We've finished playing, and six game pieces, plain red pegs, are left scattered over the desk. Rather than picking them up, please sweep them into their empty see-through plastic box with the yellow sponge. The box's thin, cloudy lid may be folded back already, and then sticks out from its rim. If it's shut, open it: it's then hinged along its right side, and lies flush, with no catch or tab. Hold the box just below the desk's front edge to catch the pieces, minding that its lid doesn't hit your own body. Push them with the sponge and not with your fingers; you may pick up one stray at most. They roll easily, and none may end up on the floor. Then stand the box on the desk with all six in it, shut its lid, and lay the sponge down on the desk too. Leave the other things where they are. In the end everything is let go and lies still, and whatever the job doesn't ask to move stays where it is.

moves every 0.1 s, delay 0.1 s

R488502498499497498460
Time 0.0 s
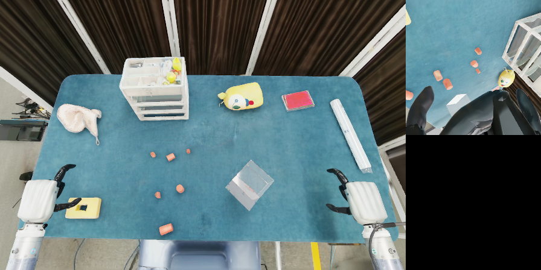C569 R595671272439573532500460592097e610595195 L401666276557569545494449586095e374599201

R477503496499494495460
R468504495499491494466
R466504495498490494487
R464504495498490494494
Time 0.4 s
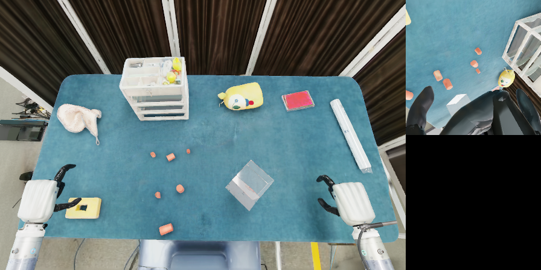C569 R586672271442577526489462592046e610594196 L401666276557569545494449586095e374599201

R465504495499491493500
R465505495499491494500
R464505494499491494500
R464505494499490493500
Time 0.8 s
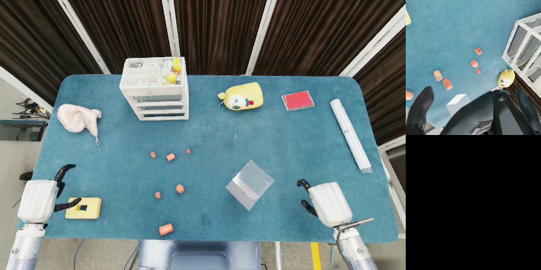C569 R572674269448584517474465590042e610594198 L401666276557569545494449586095e374599201

R463505494499491494500
R464504495499491494500
R464505494499491494500
R465505494499491494500
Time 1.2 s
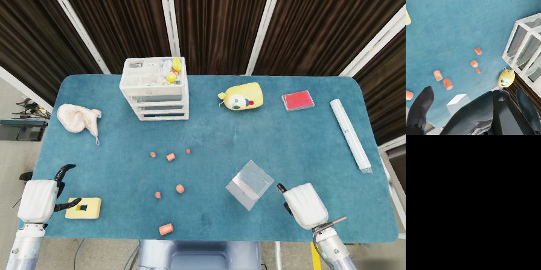C569 R558676267456589511458469585042e609596202 L401666276557569545494449586095e374599201

R464505494499492494500
R464505494500492494500
R463504494500492494500
R464504495500492494500
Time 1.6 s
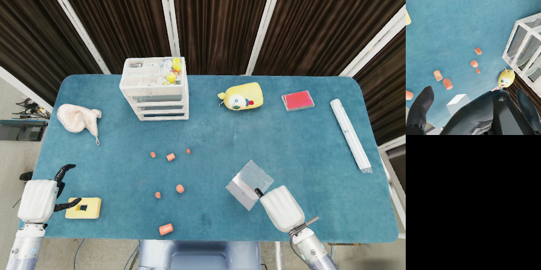C569 R544678264465593506445474580042e608600205 L401666276557569545494449586095e374599201

R465504495500492495500
R477502497500495497500
R481501498500496498500
R482502498500496497500
